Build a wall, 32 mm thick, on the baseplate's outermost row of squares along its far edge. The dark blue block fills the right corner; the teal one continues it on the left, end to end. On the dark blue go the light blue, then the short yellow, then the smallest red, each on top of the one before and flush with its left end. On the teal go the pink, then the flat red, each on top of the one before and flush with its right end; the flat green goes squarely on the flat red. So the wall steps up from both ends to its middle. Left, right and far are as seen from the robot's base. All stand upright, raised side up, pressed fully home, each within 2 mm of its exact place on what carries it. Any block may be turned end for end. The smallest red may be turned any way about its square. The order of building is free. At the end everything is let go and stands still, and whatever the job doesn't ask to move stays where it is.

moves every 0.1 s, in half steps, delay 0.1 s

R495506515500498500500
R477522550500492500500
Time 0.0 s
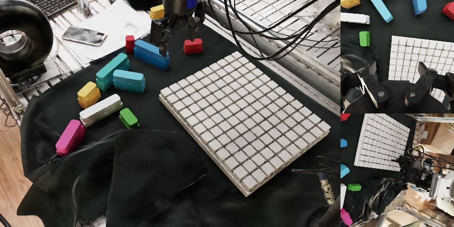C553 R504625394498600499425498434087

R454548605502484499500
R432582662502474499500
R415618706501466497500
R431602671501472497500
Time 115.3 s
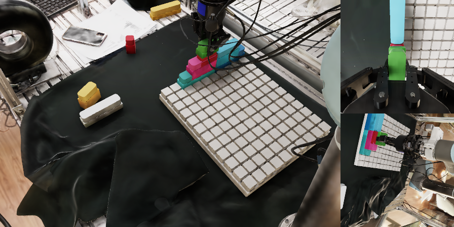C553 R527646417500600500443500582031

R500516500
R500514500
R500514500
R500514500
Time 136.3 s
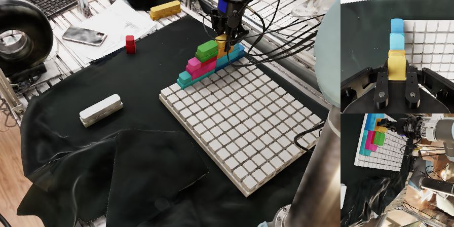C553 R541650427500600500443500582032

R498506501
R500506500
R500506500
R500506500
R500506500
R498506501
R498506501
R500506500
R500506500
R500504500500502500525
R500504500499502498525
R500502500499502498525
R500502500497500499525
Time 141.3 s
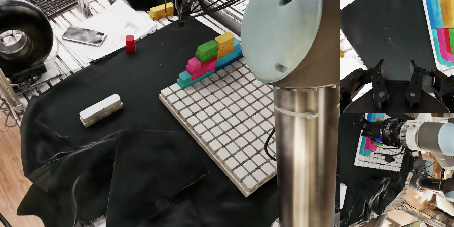C553 R504644449500600500478500597056

R287598534500554500500
R312592519500548500500
R346580508500538500500
R386562500500528500500
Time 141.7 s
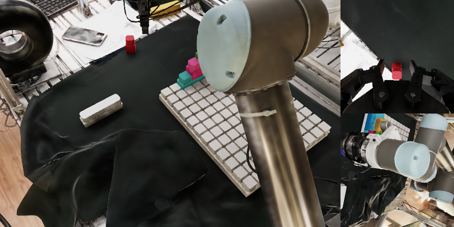C553 R479655455500600500500500600056

R425542497500518500500
R456524496500510500500
R478512497
R489506498
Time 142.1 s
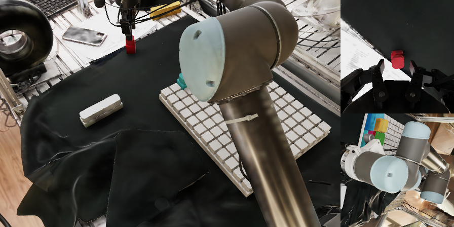C553 R468661455500600500509500600056

R493502498
R496502499
hold
hold
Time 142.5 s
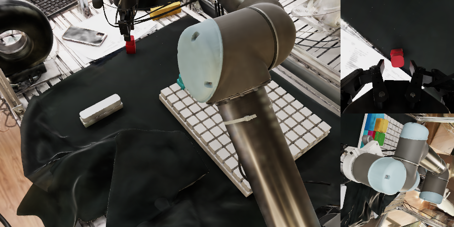C553 R467662455500600500510500599056

hold
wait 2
R502510499
R502518499
R502526499
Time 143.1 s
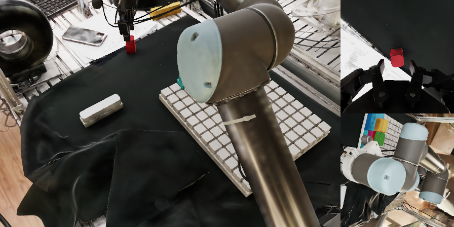C553 R467662455500600500510500599056

R500528500
R501524502
R501522502
R501518502
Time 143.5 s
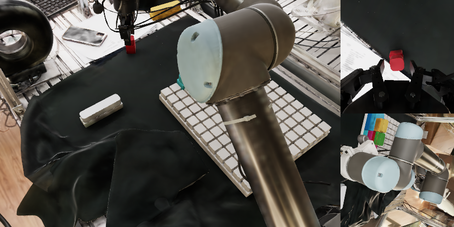C553 R467666454500600499510501599056

R501516502
R501514502
R501512502
R501512502
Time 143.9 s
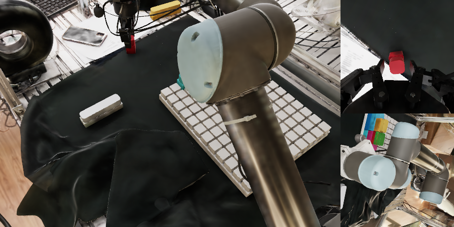C553 R467669454500600499510501599056

R501510502
R501508502
R501506502
R501506502
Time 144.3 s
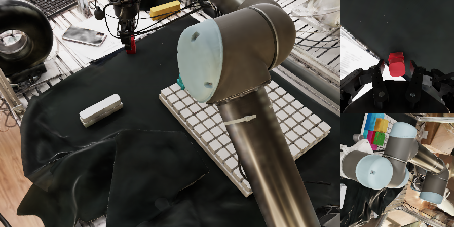C553 R467671454500600499510501599056

R501504502
R501504502
R500502500
R500502500
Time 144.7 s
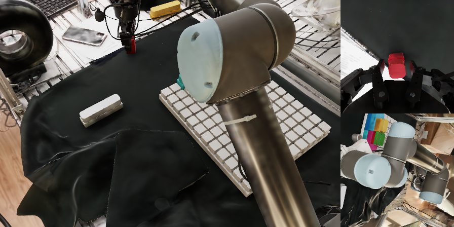C553 R467673454500600499510501599056

R500502500
R501502502
R501502502
R501502502
